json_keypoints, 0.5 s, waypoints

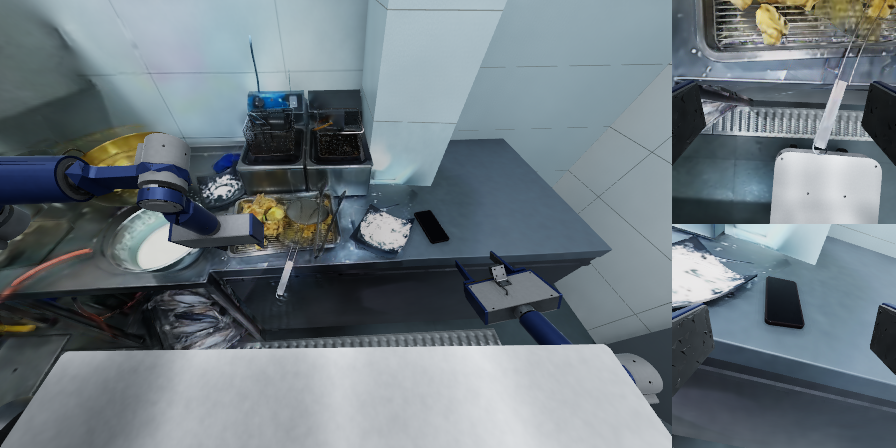R 440 -391 158, 92 2 -39, 13 -96 26, 86. L 464 240 222, 41 3 -91, 8 -100 0, 86. Base. Head 0 50. Camera 118 1 713, 64 -1 -77, -1 -100 0
{"right": {"points": [329.9, -393.0, 204.9, 433.5, -339.9, 144.4, 447.3, -441.4, 171.7]}, "left": {"points": [414.8, 235.9, 331.7, 468.0, 186.7, 222.4, 459.2, 292.4, 222.0]}, "base": [0.0, 0.0, 0.000], "head": [0.000, 0.870]}

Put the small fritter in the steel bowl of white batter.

{"right": {"points": [330.2, -393.3, 205.4, 433.3, -339.9, 144.4, 447.4, -441.5, 171.3]}, "left": {"points": [414.8, 236.3, 331.9, 467.8, 187.1, 222.5, 459.0, 292.8, 222.1]}, "base": [23.6, 2.2, 0.000], "head": [0.000, 0.868]}
